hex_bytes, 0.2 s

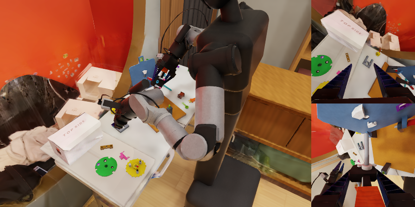R 11 711 936, -59 72 -36, 67 69 29, 70. L -192 740 699, -60 71 38, 15 -36 92, 70. Camera 942, 0 68 73, 100 0 0

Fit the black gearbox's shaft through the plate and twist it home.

8C07F983C80380F813B7480080080080080080053A
